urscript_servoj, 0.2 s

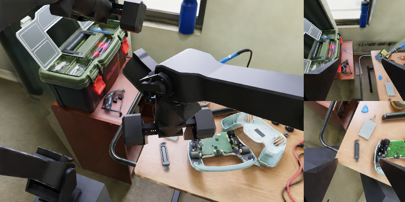R joints 60 93 70 -57 8 34, 180 40 104, 21 8 -98, 44 -90 2, 86. L joints 0 70 74 -45 0 1, 349 228 283, 76 -1 -65, -2 -100 -1, 86. Camera -108 -30 554, 64 23 -74, 34 -94 0
servoj([1.0527, 1.6240, 1.2227, -0.9932, 0.1414, 0.5908]) # right
rq_move(1) # right
servoj([-0.0056, 1.2141, 1.2870, -0.7853, 0.0046, 0.0133]) # left
rq_move(0) # left

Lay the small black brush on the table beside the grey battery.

halt
